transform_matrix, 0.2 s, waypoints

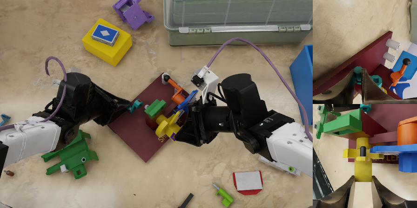R 237 -50 84, 22 80 -56, 59 -57 -57, 28. L 328 97 37, 57 -45 -69, 52 -46 72, 14. Camera 1 1 849, 38 1 -93, 0 -100 -1
right matrix: 0.775 0.592 0.224 0.237 0.204 -0.569 0.797 -0.050 0.599 -0.571 -0.562 0.084; gripper: 0.028
left matrix: 0.643 0.516 0.566 0.328 0.765 -0.464 -0.446 0.097 0.033 0.720 -0.693 0.037; gripper: 0.014

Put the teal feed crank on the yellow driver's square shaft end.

right matrix: 0.774 0.593 0.223 0.238 0.206 -0.568 0.797 -0.050 0.599 -0.571 -0.562 0.084; gripper: 0.000
left matrix: 0.625 0.476 0.618 0.329 0.779 -0.432 -0.455 0.089 0.050 0.766 -0.641 0.049; gripper: 0.000
